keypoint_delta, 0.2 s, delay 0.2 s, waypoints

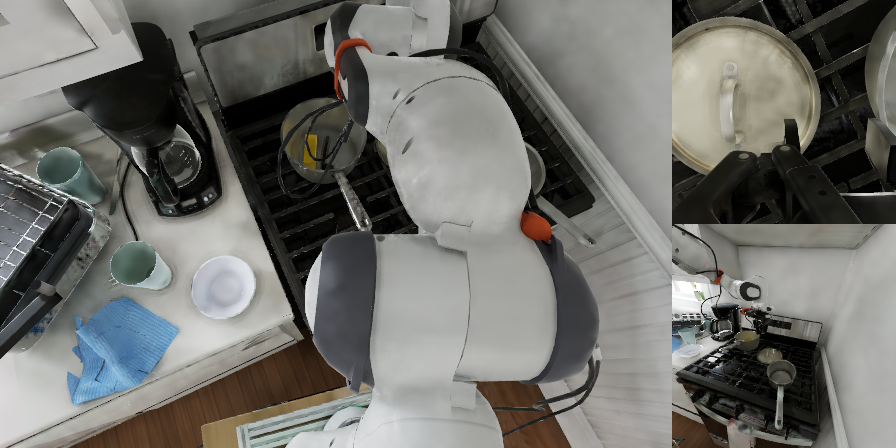R 130 703 506, 1 100 -2, -100 1 5, 45. Camera 894, 2 94 35, 100 -2 0

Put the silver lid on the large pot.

R584526525505500505495500499
